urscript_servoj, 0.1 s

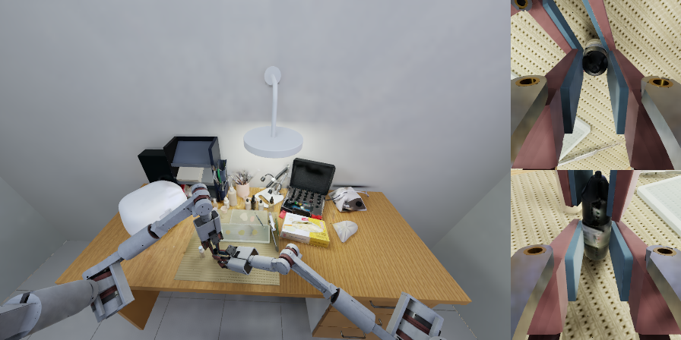R joints 126 -86 -143 -81 43 42 -15, 506 162 30, 41 76 -50, 88 -47 1, 17. L joints -123 -84 146 -105 -34 116 77, 512 171 66, 0 0 -100, -60 80 0, 16. Torso joints 515. Base. Camera 110 0 734, 82 0 -57, -1 -100 -1
servoj([2.2060, -1.5070, -2.4963, -1.4109, 0.7590, 0.7294, -0.2592]) # right
rq_move(199) # right
servoj([-2.1459, -1.4627, 2.5480, -1.8369, -0.5900, 2.0226, 1.3353]) # left
rq_move(202) # left
set_torso([0.515])
set_base([0.000, 0.000, 0.0000])

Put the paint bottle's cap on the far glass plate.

servoj([2.2060, -1.5071, -2.4960, -1.4101, 0.7588, 0.7283, -0.2593]) # right
rq_move(220) # right
servoj([-2.1104, -1.5041, 2.4998, -1.8377, -0.5279, 2.0664, 1.0823]) # left
rq_move(221) # left
set_base([0.000, 0.000, 0.0003])
